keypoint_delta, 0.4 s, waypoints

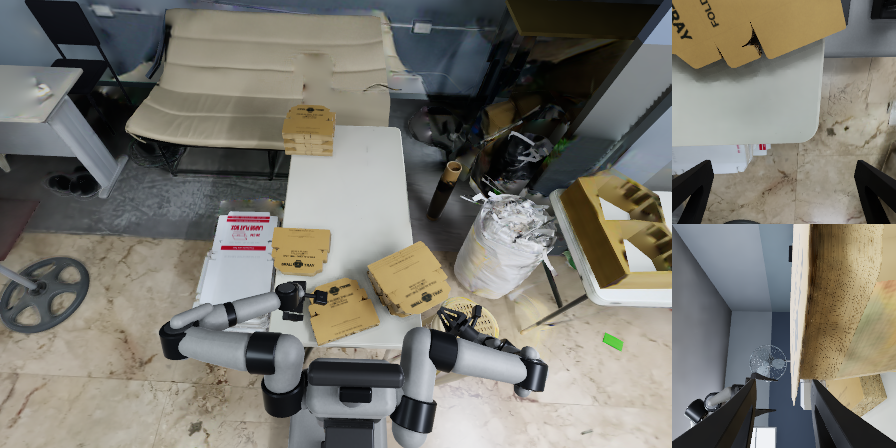R 402 1214 418, -71 -1 70, 0 100 1, 34. L -115 1181 419, 2 100 -3, -4 -3 -100, 89. Camera 1384, 2 84 54, 100 -2 0

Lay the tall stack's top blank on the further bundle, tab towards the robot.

R484501514500505501500496501
